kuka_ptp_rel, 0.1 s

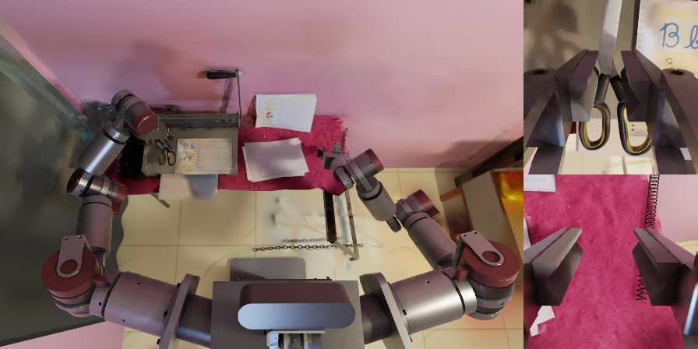R joints 145 -88 -114 -91 -1 114 42, 487 -218 105, 58 -12 -81, -15 -99 3, 37. L joints 22 64 -48 -71 -56 108 -48, 500 391 119, 9 -2 -100, 6 -100 3, 17. Camera 21 52 1181, 33 -1 -94, 0 -100 1

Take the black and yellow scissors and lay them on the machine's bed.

R: PTP_REL {A1 -0.49, A2 1.32, A3 1.19, A4 0.79, A5 0.18, A6 -0.63, A7 0.58}
R: GRIP(42.1)
L: PTP_REL {A1 1.21, A2 -0.86, A3 -0.01, A4 0.51, A5 0.38, A6 -1.42, A7 1.28}
L: GRIP(0.8)
